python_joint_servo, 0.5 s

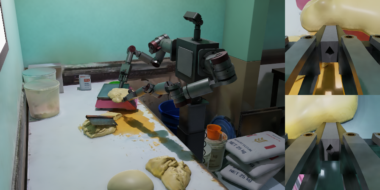R joints 70 -53 -28 -100 76 101 -53, 322 -544 140, 42 37 -83, 65 -76 -1, 0. L joints 24 113 11 -38 -42 11 -39, 375 -268 127, 24 -82 -52, -96 -28 0, 0. Camera 943 1674 907, -32 -88 -34, -94 35 0
right.servo_j([1.215, -0.930, -0.494, -1.753, 1.326, 1.761, -0.918])
right.gripper.move(0.000)
left.servo_j([0.423, 1.973, 0.198, -0.659, -0.739, 0.197, -0.673])
left.gripper.move(0.000)

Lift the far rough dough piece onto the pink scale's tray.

right.servo_j([1.204, -0.919, -0.476, -1.729, 1.329, 1.762, -0.940])
left.servo_j([0.436, 1.929, 0.158, -0.748, -0.605, 0.253, -0.771])
